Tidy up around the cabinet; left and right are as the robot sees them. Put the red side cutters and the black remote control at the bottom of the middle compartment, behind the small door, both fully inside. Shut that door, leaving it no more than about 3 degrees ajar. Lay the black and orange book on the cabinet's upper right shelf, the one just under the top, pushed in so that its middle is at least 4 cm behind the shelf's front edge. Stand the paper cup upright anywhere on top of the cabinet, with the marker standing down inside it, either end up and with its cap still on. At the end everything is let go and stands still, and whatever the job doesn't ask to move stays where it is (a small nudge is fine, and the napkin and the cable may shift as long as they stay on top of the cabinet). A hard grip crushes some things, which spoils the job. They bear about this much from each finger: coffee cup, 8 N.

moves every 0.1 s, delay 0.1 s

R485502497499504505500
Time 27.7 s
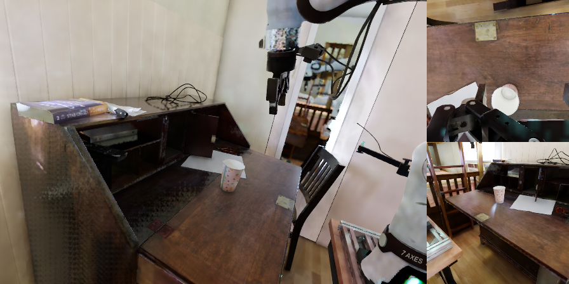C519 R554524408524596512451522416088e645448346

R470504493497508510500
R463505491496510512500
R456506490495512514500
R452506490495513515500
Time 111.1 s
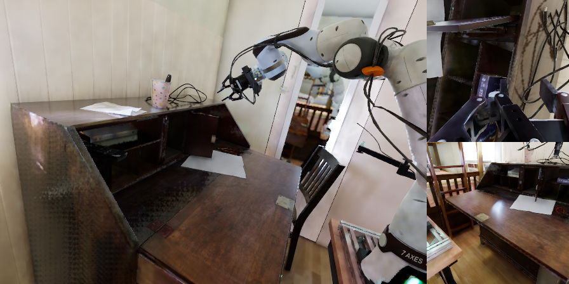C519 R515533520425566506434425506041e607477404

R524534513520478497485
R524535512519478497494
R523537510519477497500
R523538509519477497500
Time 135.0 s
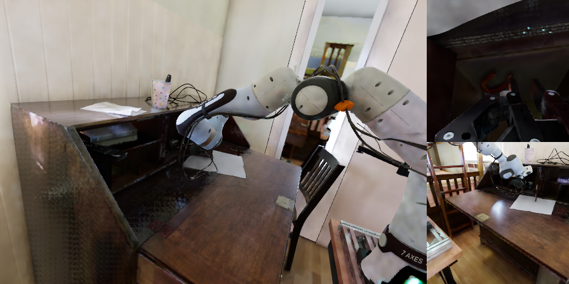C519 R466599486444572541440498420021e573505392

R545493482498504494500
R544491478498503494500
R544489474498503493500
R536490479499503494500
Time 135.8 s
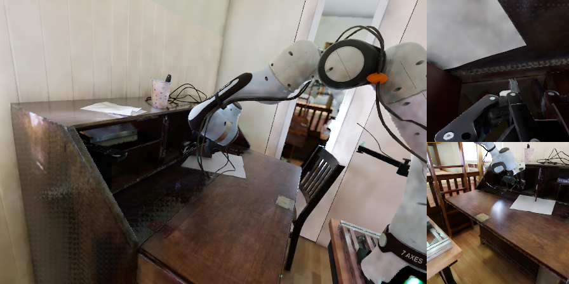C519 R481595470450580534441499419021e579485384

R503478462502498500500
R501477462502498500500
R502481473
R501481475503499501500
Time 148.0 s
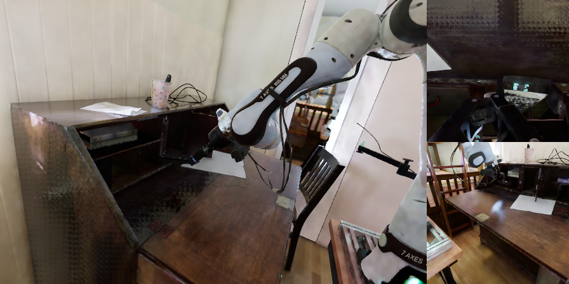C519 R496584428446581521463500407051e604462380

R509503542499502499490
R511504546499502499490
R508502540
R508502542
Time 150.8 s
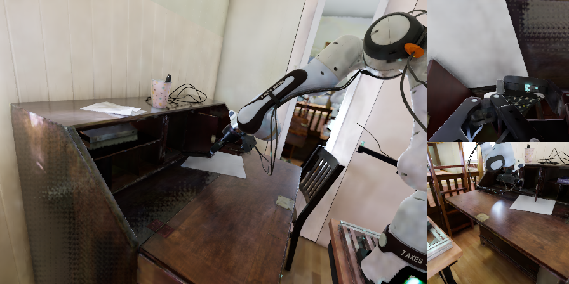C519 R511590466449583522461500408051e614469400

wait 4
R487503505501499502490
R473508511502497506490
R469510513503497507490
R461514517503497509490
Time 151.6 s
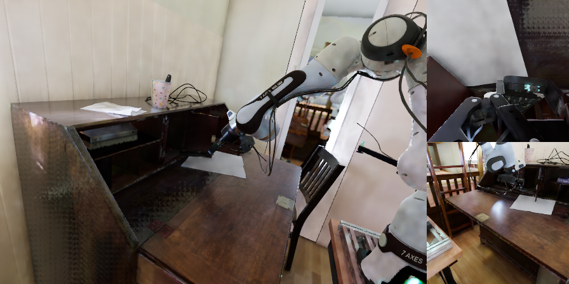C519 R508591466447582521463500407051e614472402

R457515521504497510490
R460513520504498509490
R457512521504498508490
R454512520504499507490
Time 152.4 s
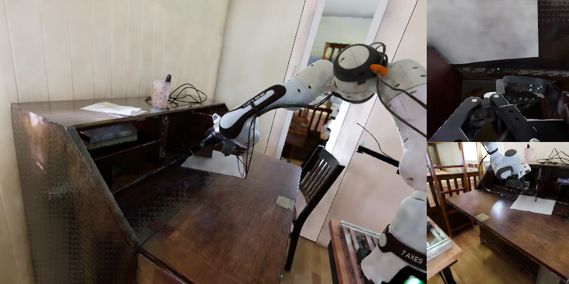C519 R486596475436574520468499405051e606490414

R460511517504499503490
R460512517503499502490
R461511517503499502490
R461511517503500502490
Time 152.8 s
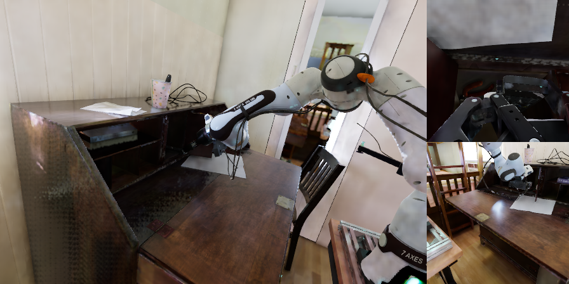C519 R478598479434572521469499405051e601497415

R462510515503500502490
R464510513503500502490
R466509512503500502490
R467508512503500502490
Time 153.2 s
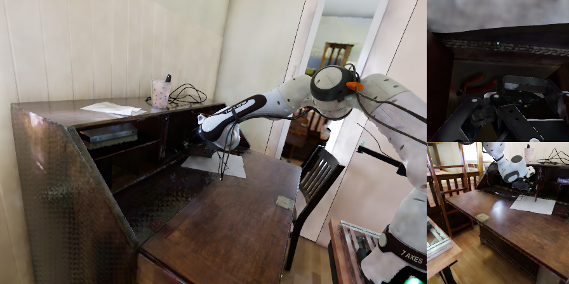C519 R469600483432570522469500405051e596505416

R468508512502500502490
R470507511
R474507509502500501490
R477506507
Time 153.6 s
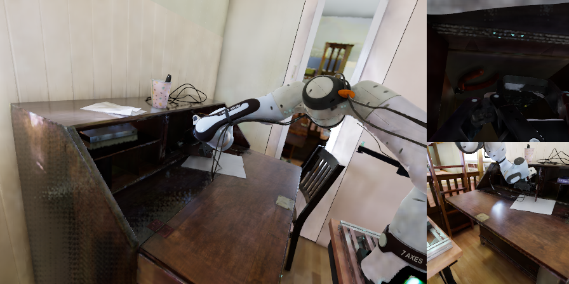C519 R463601486430568522469499405051e592512415

R479506505503500501490
R480505504
R481505503
R484504501
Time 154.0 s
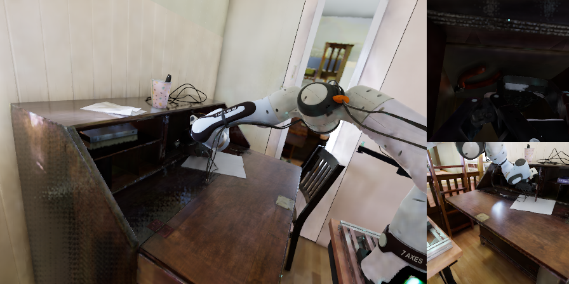C519 R459602488429567523469500405051e589517414

R485505500
R485507499
R485507498
R487506498
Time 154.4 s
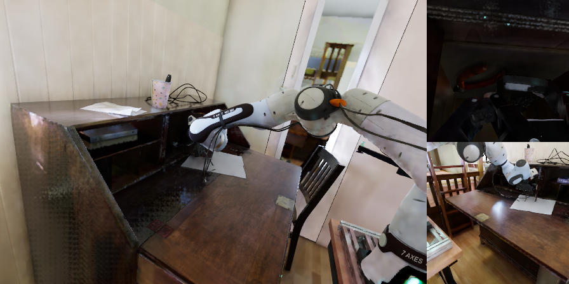C519 R457603489429567523469500405051e587520413

R489504497
R490503497
R491502497
R492501497501500500514
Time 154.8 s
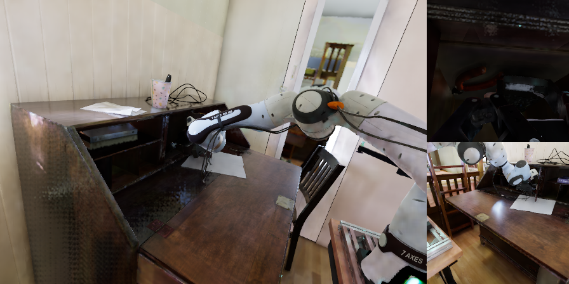C519 R455604489429567523470501405051e586522413

R495501497500501501509
R498501499500501501509
hold
hold
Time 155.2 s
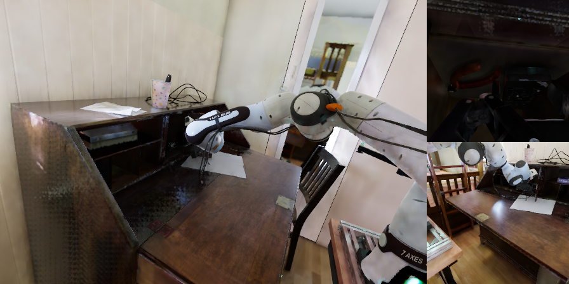C519 R454604489429566524470502405059e585524412

hold
hold
hold
hold
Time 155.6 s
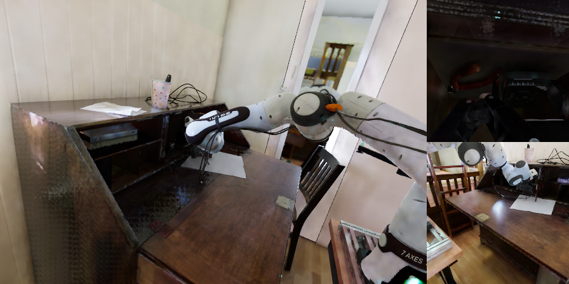C519 R454604488429566524470502405059e585524412

hold
hold
hold
hold
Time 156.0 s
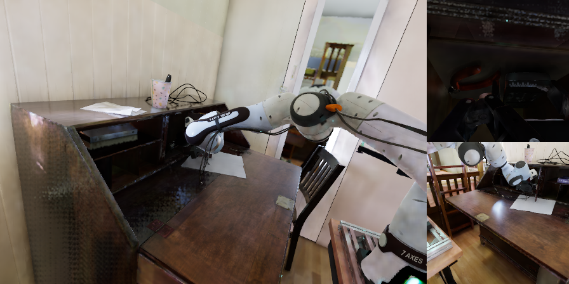C519 R454605489429566524469502405059e585524412

hold
hold
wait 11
R505492498
R509484496
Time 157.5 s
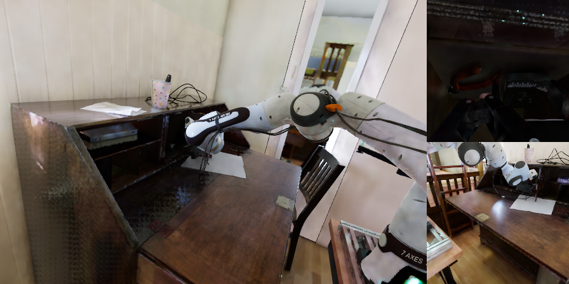C519 R454605489429566524469502405059e585523412

R517478493499500499500
R523475490499500498500
R534478485497500496500
R543482480497501494500
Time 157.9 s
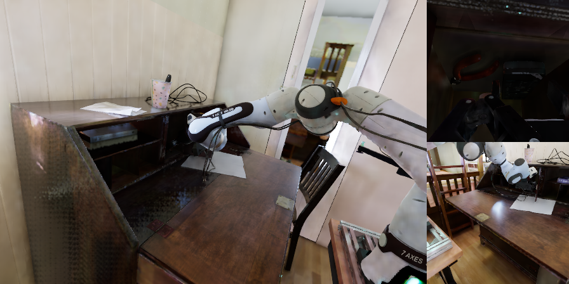C519 R456599487429566524469502405059e588516413

R544487479496501493500
R548488477496501493500
R550488476496502492500
R546488479496502493500
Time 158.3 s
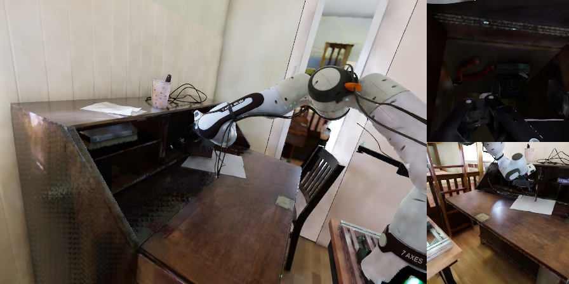C519 R467595482432570522470501405059e594503414

R549480480496503493460
R552472481496505492460
R553456486496508492460
R553442491496510492460
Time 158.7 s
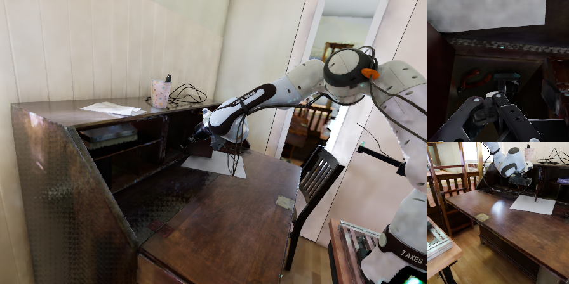C519 R478591477437574522468500405043e601489410

R552433497496512491462
R552429501495513491472
R551431508495513492481
R547434514496513493490
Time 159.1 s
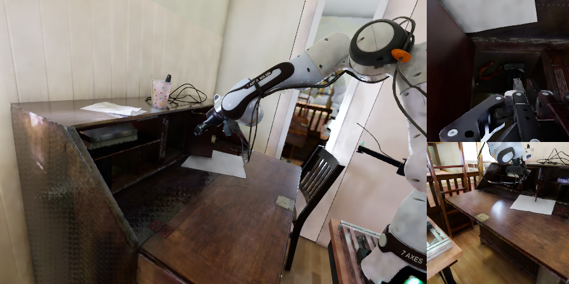C519 R493571477445579526457500410002e608471398

R543440523496512494500
R539445531497512496500
R534450541497512498500
R529454549497511499500
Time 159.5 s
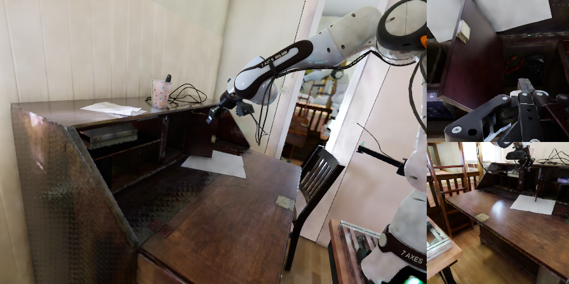C519 R507554485453582532447502415001e613462389

R522460551497509500500
R516465550497508501500
R512468548498507501500
R503477534498505501500
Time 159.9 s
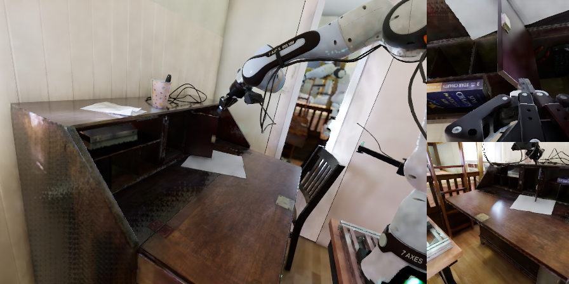C519 R516545497456583535439502420001e615461388

R497486536498504501500
R492493540498504501500
R483510540498503501500
R475522536
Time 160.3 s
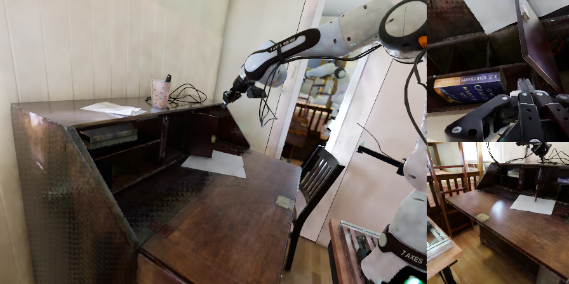C519 R519541506458583537435501424001e615463391

R469529529
R470523522
R473519518
R477514516
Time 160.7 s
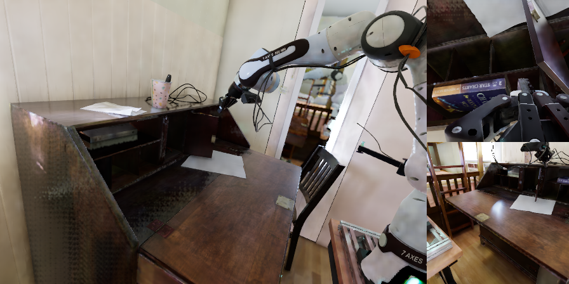C519 R515550509459584535435500424001e612467397

R481512514
R483511513
R484509513
R484507513
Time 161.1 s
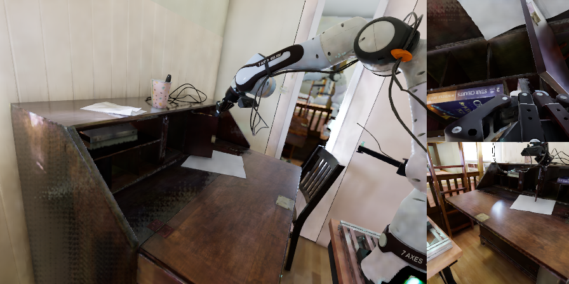C519 R513555510459584535435499424001e610470399

R485506512
R485505512
R485506512
R486504512
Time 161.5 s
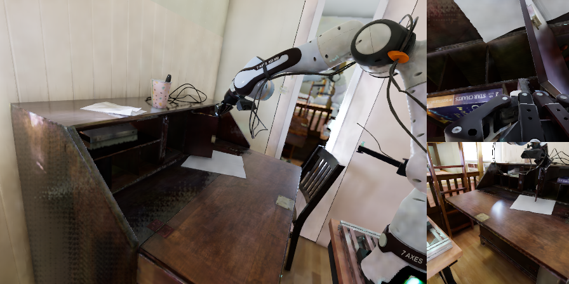C519 R512558510458584535435499424001e610471400

R486501512
R487499512
R487497512
R488496512
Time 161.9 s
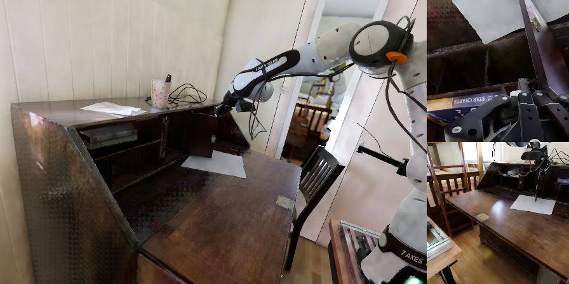C519 R512560510458584535435499424001e609472401

R488496512
R488496512
R490496510
R494495508
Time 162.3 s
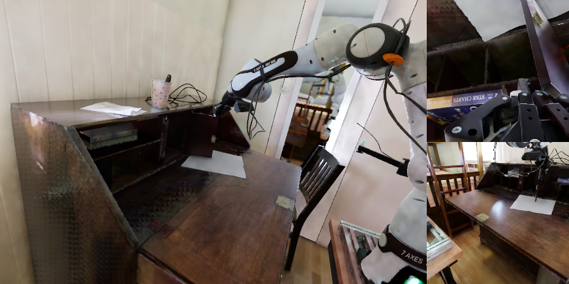C519 R509560512458583536435500424001e608474402

R498496505
R501497502
R502498499
R502499498
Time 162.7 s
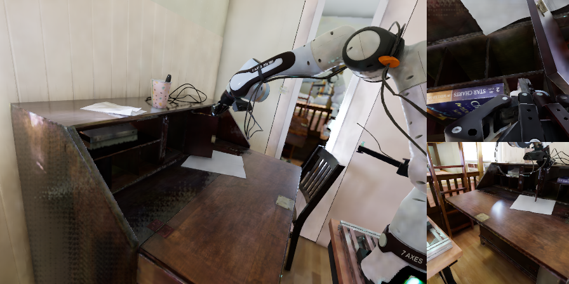C519 R508559514457583537435500424001e607475402

R502500497
R502500497
R502500497
R502500497
R502500497
R502500497
R502500497
R502500497
R502500497
R502500497
R502500497
R502500497
R502499498
R501499498
hold
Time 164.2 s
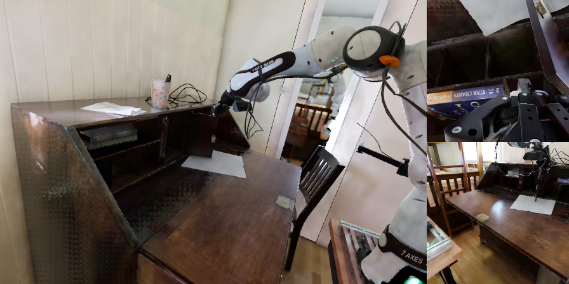C519 R509559513458583537435500424001e607475402

hold
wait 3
R501500494
R502500487
R503499479
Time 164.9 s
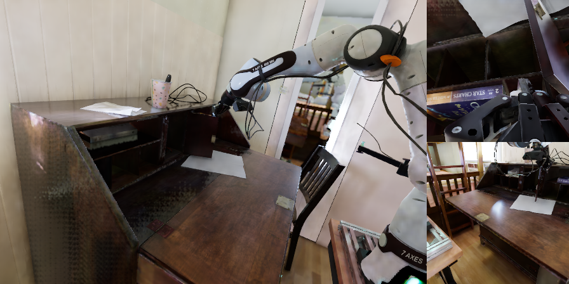C519 R509559512458583536435500424001e607474401

R503498475
R501497471
R500496469
R497497466
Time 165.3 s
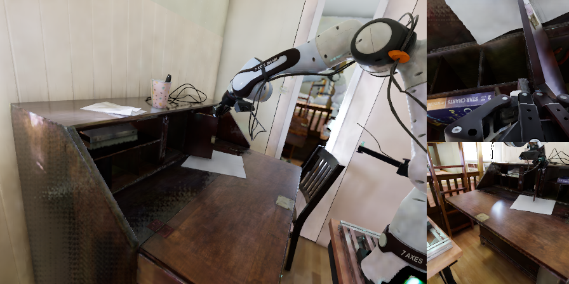C519 R510559505459584535435500424001e608470398

R494497463
R489497460502502502500
R485497457502502501500
R479498458503500502500
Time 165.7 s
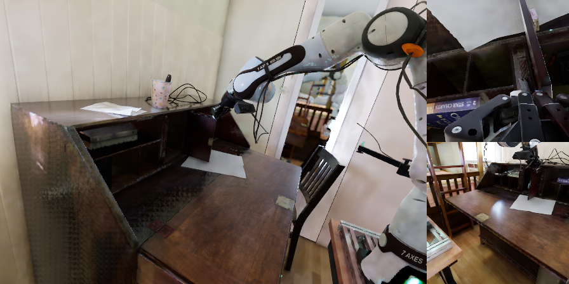C519 R508559493458584534435499424001e609466392

R475499459505498503500
R481499473505498504500
R478502477506497505500
R474504480506496506500
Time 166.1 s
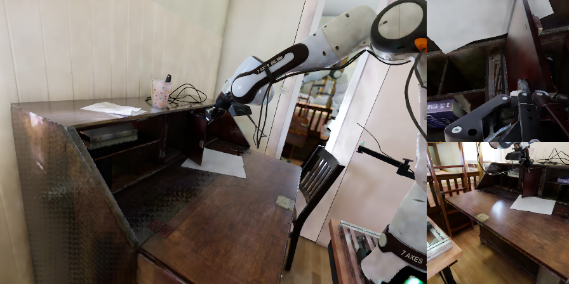C519 R502560482456583534437499422001e608464388

R477502486505496505500
R469504486506495506500
R461505487506494507500
R465505492506495506500
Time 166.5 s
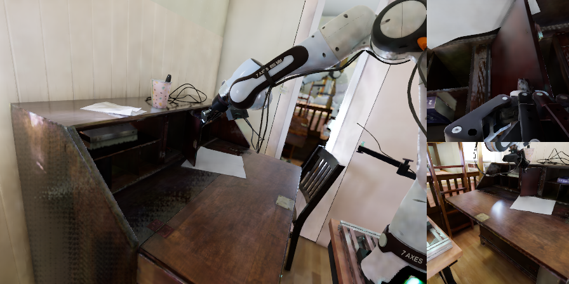C519 R496561476452581535440499420001e606464387

R458508494505494507500
R452508498506493508500
R447507504506492509500
R446507508506492509500
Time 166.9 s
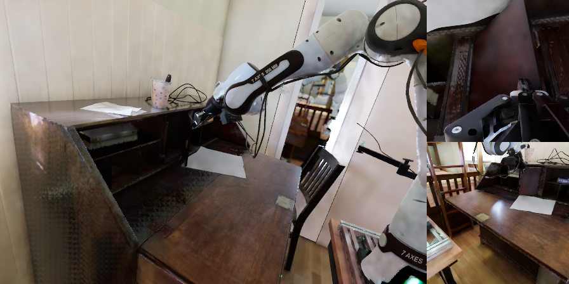C519 R488562471447577535445499417001e603466388

R455506512505494507500
R460505515505495506500
R465503517505495506500
R468502516505496505500
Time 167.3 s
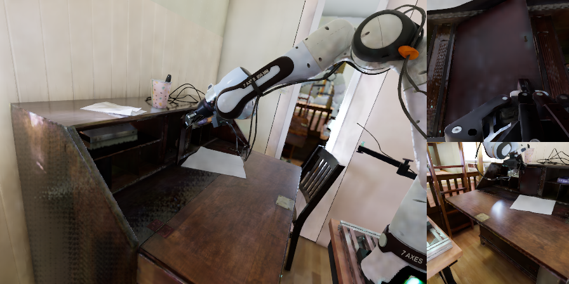C519 R478565471442574533449498414001e599471392

R469501514505496505500
R472501514505497504500
R474500513504497504500
R477500512504497504500
